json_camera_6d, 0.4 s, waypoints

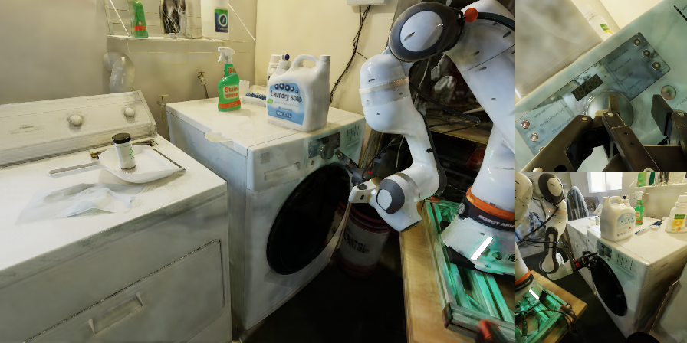R 316 -62 951, -37 -65 66, 64 34 69, 38. Camera 312, 4 -88 -48
{"arm": {"position": [0.316, -0.062, 0.951], "rotation": [0.672, -0.681, -0.291, 0.640, 0.338, 0.690], "gripper": 0.038}}

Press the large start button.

{"arm": {"position": [0.352, -0.075, 0.996], "rotation": [0.782, -0.595, -0.187, 0.554, 0.524, 0.647], "gripper": 0.000}}
